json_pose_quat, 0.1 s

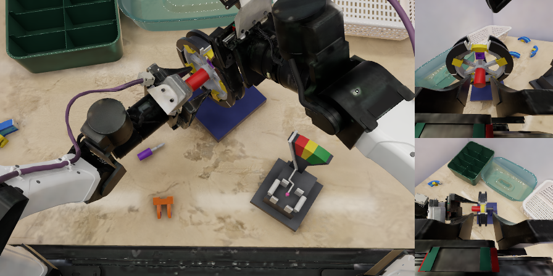R 342 -24 279, 64 60 -47, 69 -73 0, 50. L 350 29 157, 68 -73 -1, -72 -66 -19, 50. Camera -2 -2 848, 33 1 -94, 1 -100 -1
{"right": {"position": [0.342, -0.024, 0.279], "rotation": [0.188, -0.797, -0.317, -0.478], "gripper": 0.050}, "left": {"position": [0.350, 0.029, 0.157], "rotation": [0.219, 0.620, -0.346, 0.669], "gripper": 0.050}}

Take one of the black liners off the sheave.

{"left": {"position": [0.351, 0.027, 0.158], "rotation": [0.217, 0.621, -0.342, 0.671]}}
